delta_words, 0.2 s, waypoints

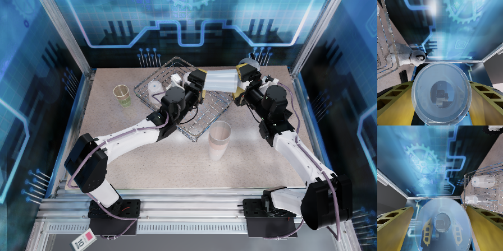R 164 617 560, -49 0 87, -1 100 0, 93. L 50 624 555, 56 1 83, 0 -100 1, 69. Camera 961, -1 86 51, 100 1 0

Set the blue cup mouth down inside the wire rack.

R right 19 down 2 near 38 tipnear 1 ccw 1 open 1 L left 38 down 23 away 11 tipnear 2 tipleft 8 close 15
